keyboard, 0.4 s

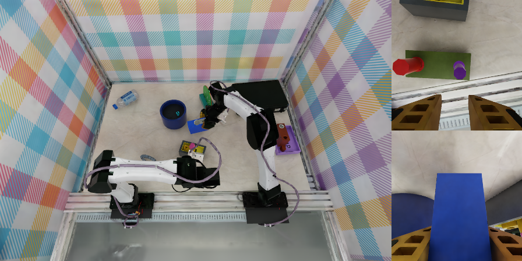R 26 870 549, -54 84 -10, 18 0 -98, 40. L -20 805 242, 5 94 33, 98 1 -18, 25. Camera 967, -1 87 50, 100 1 0

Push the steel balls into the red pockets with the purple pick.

R> x40 L> f14 s1 e1
